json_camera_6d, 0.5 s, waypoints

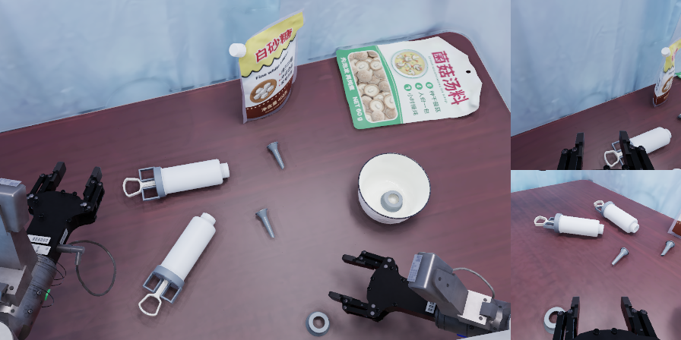R 134 162 783, -83 -15 53, 39 -84 38, 52. L -243 7 718, 15 -74 65, 99 14 -7, 44. Camera 846, 0 -43 -90
{"right": {"position": [0.134, 0.162, 0.783], "rotation": [-0.387, -0.523, -0.759, 0.393, -0.839, 0.377], "gripper": 0.052}, "left": {"position": [-0.243, 0.007, 0.718], "rotation": [0.040, -0.653, -0.757, 0.988, 0.140, -0.068], "gripper": 0.044}}

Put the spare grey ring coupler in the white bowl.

{"right": {"position": [0.107, 0.218, 0.773], "rotation": [-0.461, -0.507, -0.728, 0.324, -0.860, 0.394], "gripper": 0.052}, "left": {"position": [-0.262, 0.011, 0.718], "rotation": [0.038, -0.644, -0.764, 0.991, 0.122, -0.054], "gripper": 0.045}}
